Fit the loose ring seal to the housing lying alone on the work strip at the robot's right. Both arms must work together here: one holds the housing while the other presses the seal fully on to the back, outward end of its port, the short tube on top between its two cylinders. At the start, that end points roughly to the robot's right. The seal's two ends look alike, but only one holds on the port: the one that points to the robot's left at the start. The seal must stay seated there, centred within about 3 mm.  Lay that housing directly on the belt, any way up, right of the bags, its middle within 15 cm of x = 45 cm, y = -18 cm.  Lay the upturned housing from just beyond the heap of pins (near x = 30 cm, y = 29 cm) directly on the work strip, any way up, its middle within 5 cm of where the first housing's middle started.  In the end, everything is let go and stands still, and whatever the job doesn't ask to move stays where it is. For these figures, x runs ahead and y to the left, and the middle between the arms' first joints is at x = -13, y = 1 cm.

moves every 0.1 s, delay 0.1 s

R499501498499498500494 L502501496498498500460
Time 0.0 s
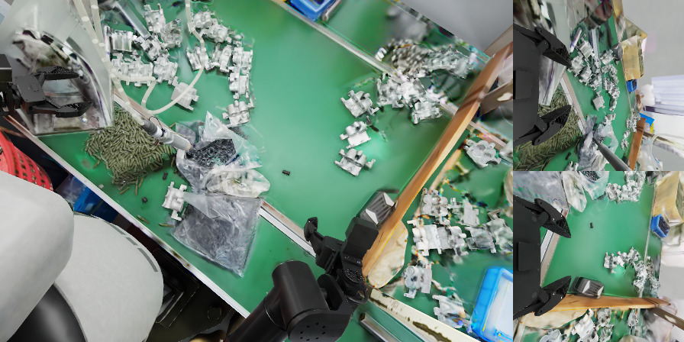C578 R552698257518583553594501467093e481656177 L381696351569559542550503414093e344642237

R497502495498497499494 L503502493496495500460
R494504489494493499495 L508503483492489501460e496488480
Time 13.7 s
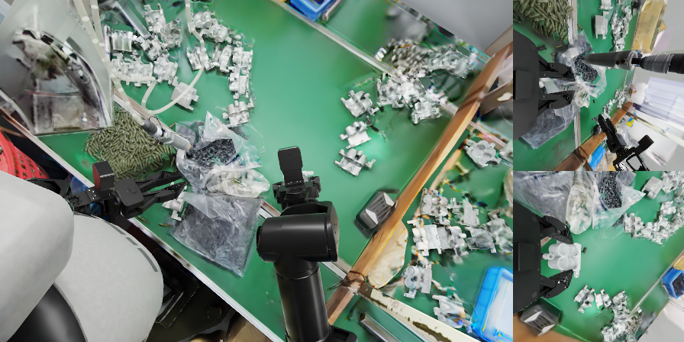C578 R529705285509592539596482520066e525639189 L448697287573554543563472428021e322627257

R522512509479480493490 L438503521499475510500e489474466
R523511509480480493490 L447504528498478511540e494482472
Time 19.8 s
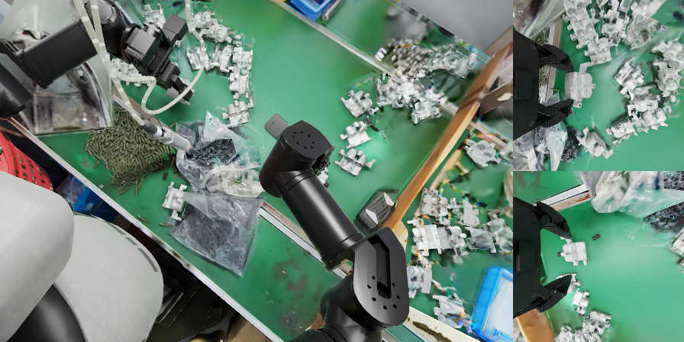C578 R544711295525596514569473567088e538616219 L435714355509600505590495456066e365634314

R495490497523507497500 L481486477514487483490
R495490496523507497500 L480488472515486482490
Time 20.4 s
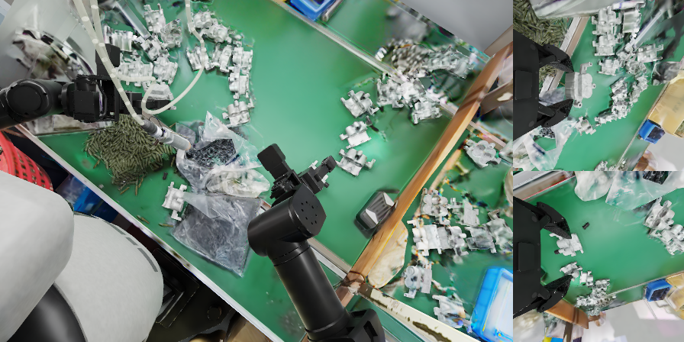C578 R542704296537575555572439535088e533631187 L426705343539580545592467480066e328630279

R487494480517498498500 L481492464511486482490
R480494474514492497500 L482494458508495485490
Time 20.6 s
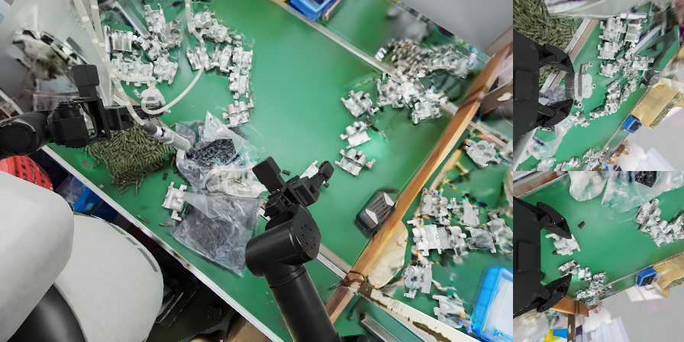C578 R540702293537566566570434527088e531631177 L423702338544569557589456484066e323628263

R473495468511487497500e498474448 L483496450505503487490
R469496464509485497500e501467454 L482498443503514491490e479455469
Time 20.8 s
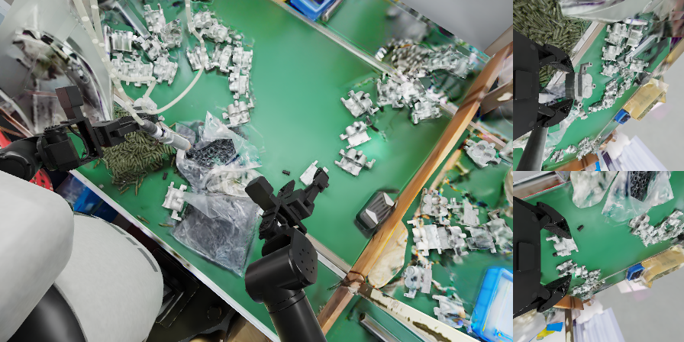C578 R535700290533560573567431527088e530628169 L422701331550563559585450481066e321624254

R467496463509485497500 L483500436501522495490e477450487
R468496463509484496500 L486501438502526499490
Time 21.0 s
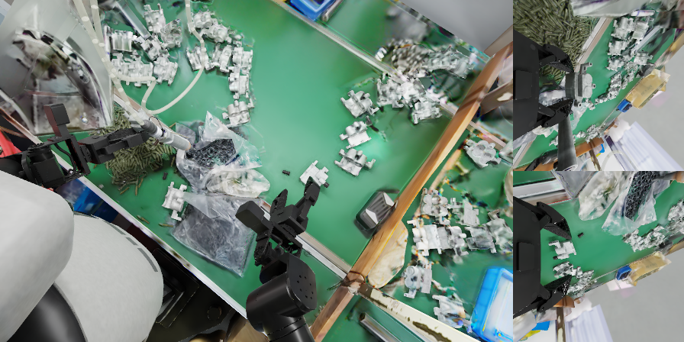C578 R529698283525553581563427528088e531621160 L420700318562558553578445470066e317615249

R467497463508483496500 L492501440503527500490
R469499463507483497500 L507501444506526504490
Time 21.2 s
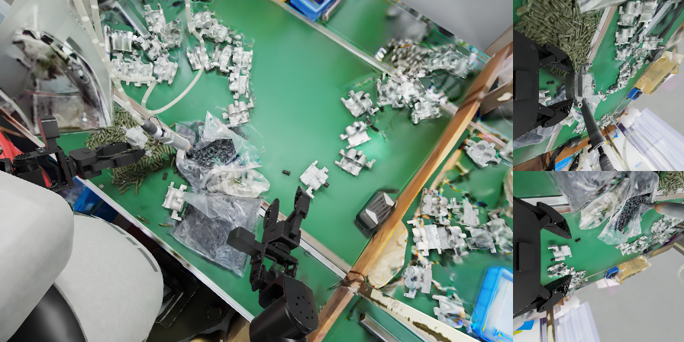C578 R520696275514544589556423530088e533612155 L419700303574556538567445450066e312606251

R469498465508483498500 L519501448509525507490
R471499468507481498500 L536497450511524508490
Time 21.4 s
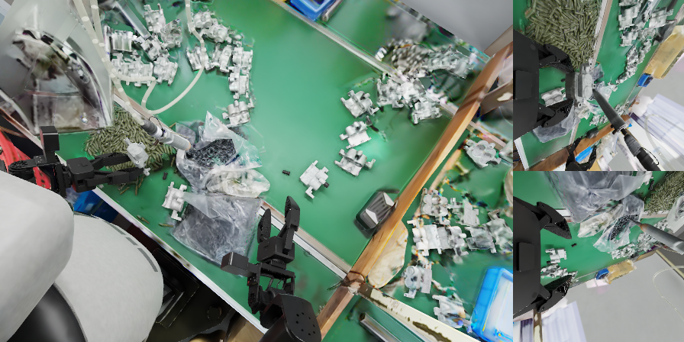C578 R515695270505540592552420531088e533608153 L421701295576558531562451439066e312604253

R472499470505480499500 L545497453513524509490e508525510
R475498474505479500500 L552493455513524507490e513535508
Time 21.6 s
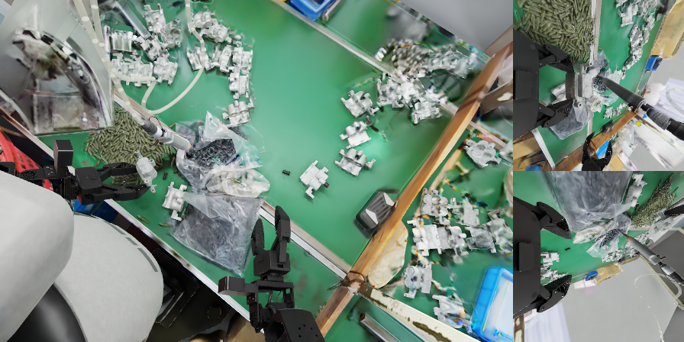C578 R506694263488534593545418535088e534605152 L430702282575563520550465421066e313609257

R475498476504477501500 L552492458512522506490
R477497478504477500500 L554491459506522502490
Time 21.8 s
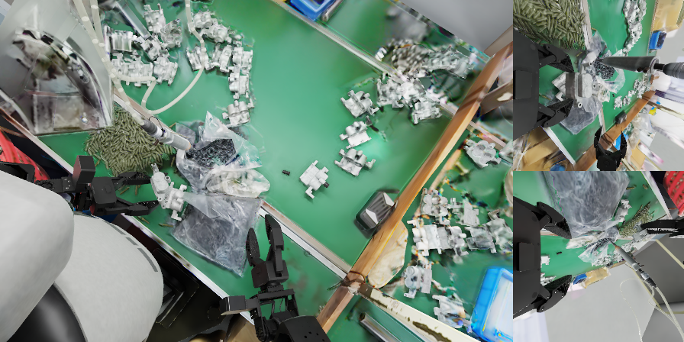C578 R499694257471530591540418540088e535604152 L439702274574566514538476411066e316617259

R478496479505478500500 L555490460500522499490
R477495480505477501500 L556491465493522494490
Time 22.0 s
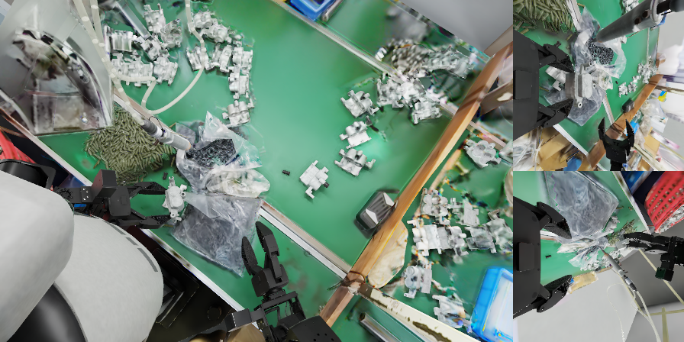C578 R493693252455528585533417544088e535605153 L450702265574567501524476406066e322626262

R477495482506477501500 L557490467486521491490
R481496486506480500500 L549495476486518492490e542541513
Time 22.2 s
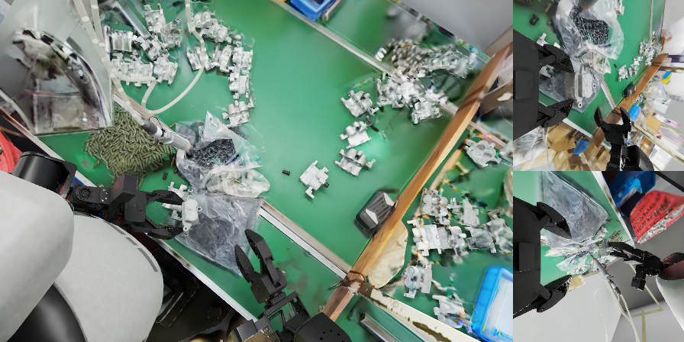C578 R487692247440524577526416547088e535607155 L461700256576562482507464407066e330636265

R482496488505483500500 L544495480487516493490e543535512
R488496493503488500500 L532496486491510495490
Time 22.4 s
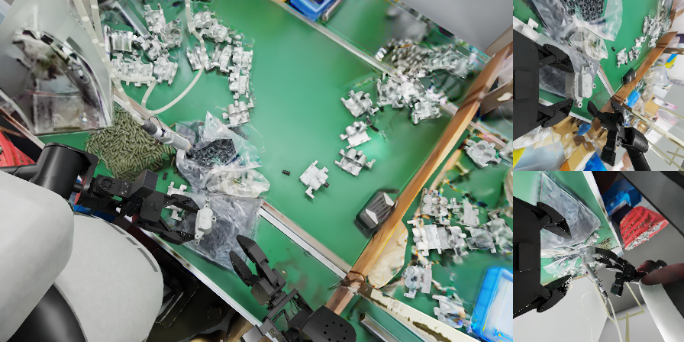C578 R484692244433522571522415547088e535609156 L467699253576557470497457410066e336641268

R494496498502493500500 L521497493495506496490
R498497500502497500500 L509499494497503498490
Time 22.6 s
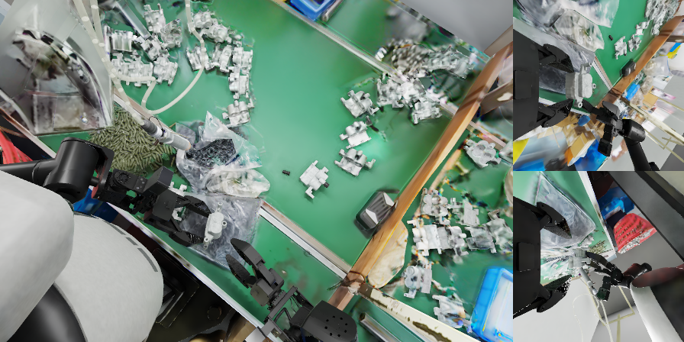C578 R481691242427521565518414548088e535611158 L474699250576552461488452413066e342646270

R500498502e497504499 L504499498
R501498502 L502498499
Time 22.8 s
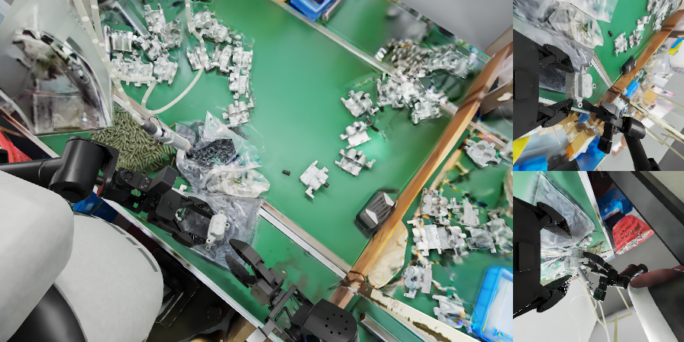C578 R481691242426521564517414547088e535611158 L474699250576552460488452413066e343646270

L502497499
L502497499
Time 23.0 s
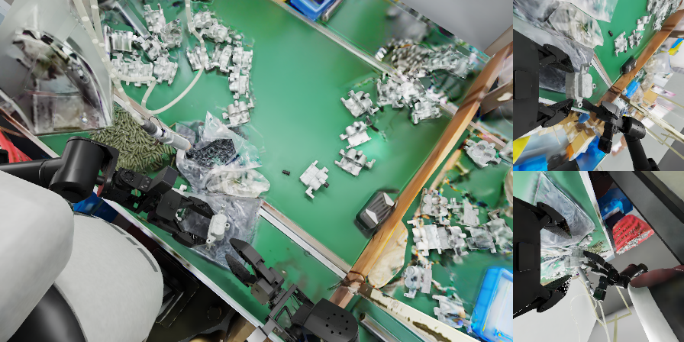C578 R481691242426520564517414547088e535612157 L474699250576552460488452413066e343646270

L501498499
hold
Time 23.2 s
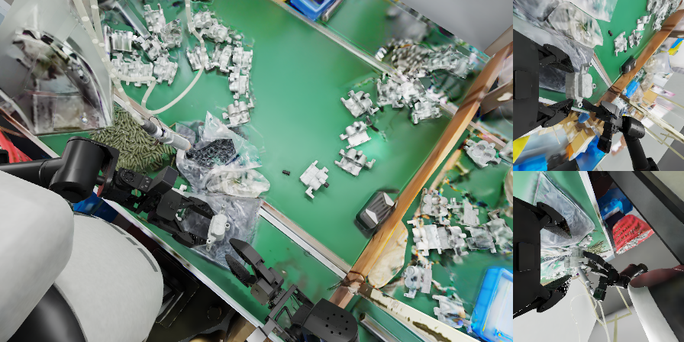C578 R481691242426520565518413547088e535612157 L475699250576551460488452413066e343646270

hold
hold
hold
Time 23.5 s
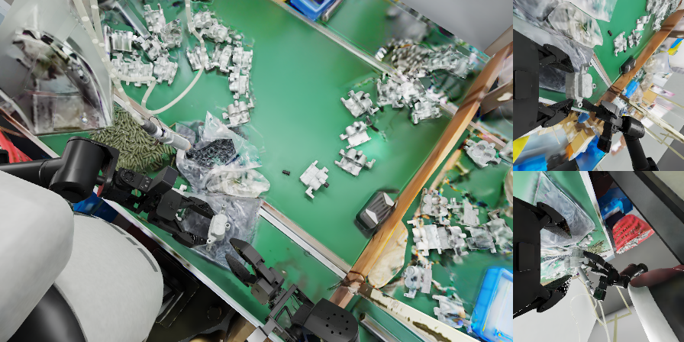C578 R481691243426520565518413547088e535612157 L475699250576551460488452413066e343646270

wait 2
R497501502
R495502504
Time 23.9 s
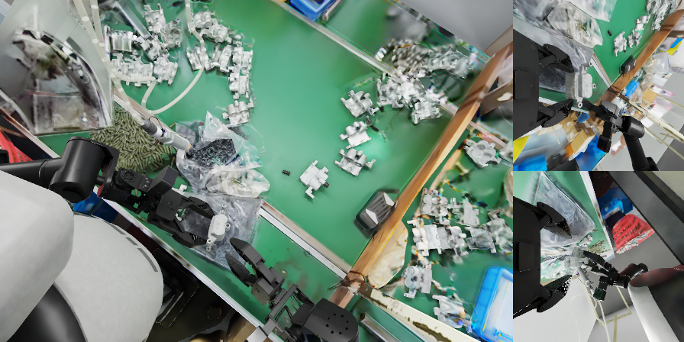C578 R481691242426520564517413547088e535612157 L475699250576551460487452413066e343646270

R489503511
R483505517
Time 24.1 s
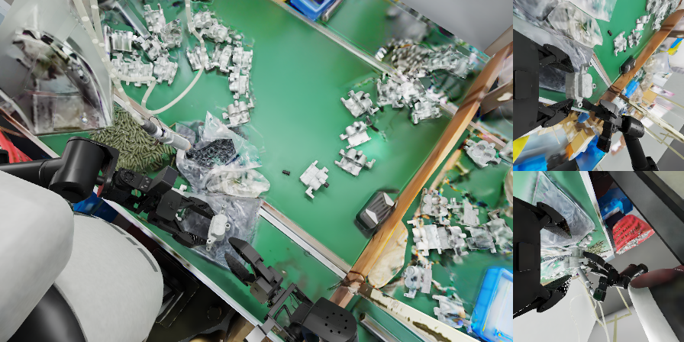C578 R479692244426521564517413547088e534613158 L475699250576551460487452413066e343646270

R480504519
R480504519
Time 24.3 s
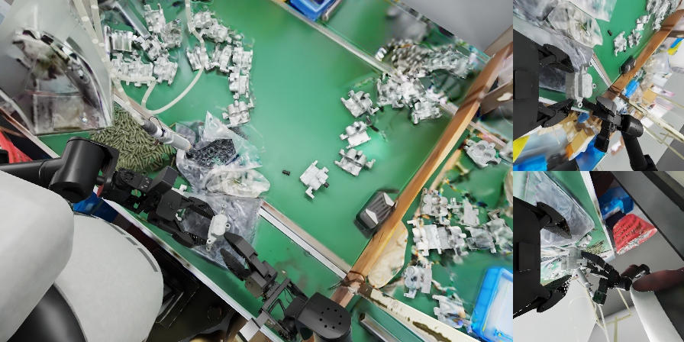C578 R476693247426521564517414547088e533615158 L475699250576551460487452413066e343646270

R486502514
R491501509
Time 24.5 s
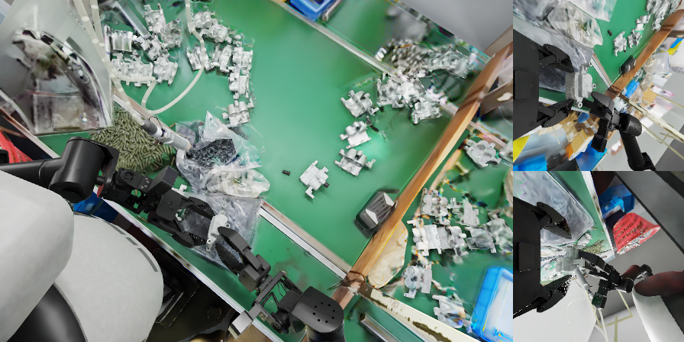C578 R472694250426520564517413547088e532618159 L475699250576551460487452413066e343646270

R497501505500500500460
R499500503500500500460
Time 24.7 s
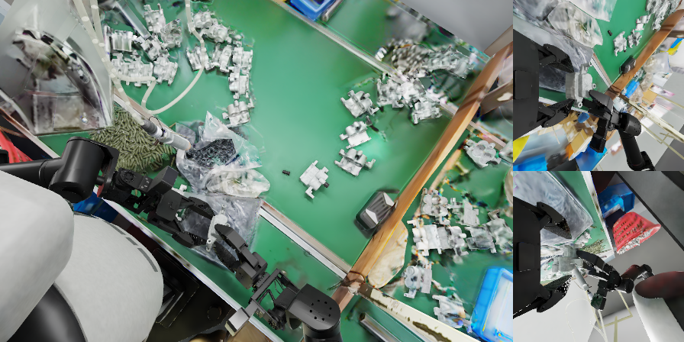C578 R471694251426520564517414547083e532619160 L475699250576551460487451413066e343646270

R500500502500500500460
R500500501500500500460
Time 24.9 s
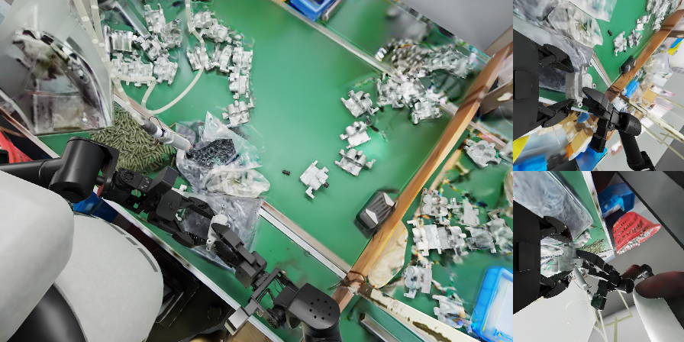C578 R471694251426520564517413547066e532619160 L475699250576551460488452413066e343646270

R500500501500500500460
R500500501500500500460
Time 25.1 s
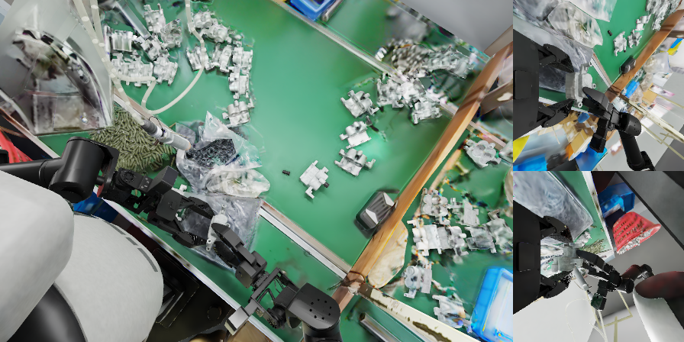C578 R471694251426520564517413547066e532619160 L475699250576551460488452413066e343646270

hold
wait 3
L500500500500500500518
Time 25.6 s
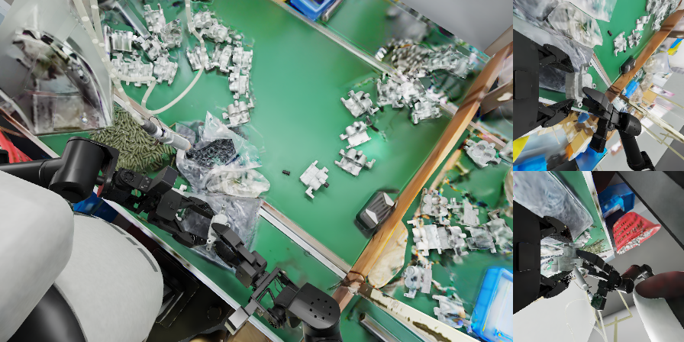C578 R471694251426520564517413547066e532619160 L475699250576551460488452413066e343646270

L500500500500500500518
L500500500500500500516
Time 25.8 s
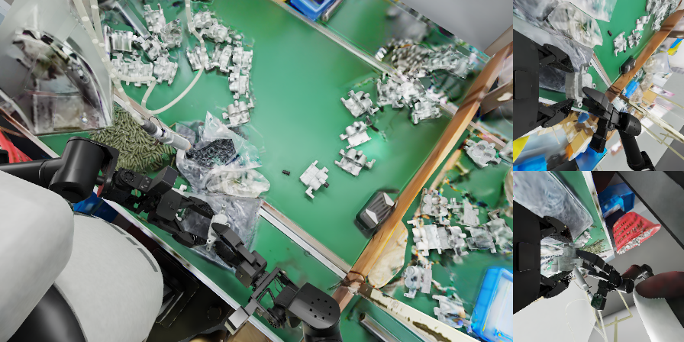C578 R471694251426521564517414547066e532619160 L475698249576551460487451414075e343646270

L499502501500500501508
L499502501
